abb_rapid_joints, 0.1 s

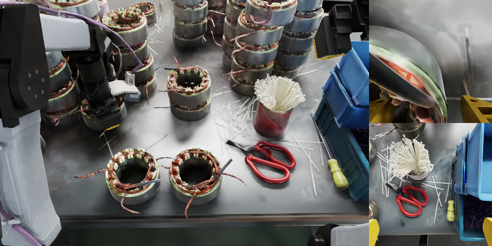R joints -13 76 97 -84 -6 -11, 266 -277 306, 46 0 -89, -1 -100 0, 93. L joints -2 120 90 -61 0 58, 389 216 37, -2 1 -100, -87 -50 1, 57. Camera -93 -2 539, 67 1 -74, -1 -100 -2
T_ROB_R: MoveAbsJ [-13.3,76.1,97.2,-84.3,-5.9,-11.5], vmax, fine, tool0;
T_ROB_R: g_MoveTo 93.0;
T_ROB_L: MoveAbsJ [-1.9,120.1,90.1,-61.0,-0.5,57.8], vmax, fine, tool0;
T_ROB_L: g_MoveTo 57.4;

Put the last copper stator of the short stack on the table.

T_ROB_L: MoveAbsJ [-2.5,120.6,87.8,-58.1,-0.5,57.8], vmax, fine, tool0;
T_ROB_L: g_MoveTo 57.9;
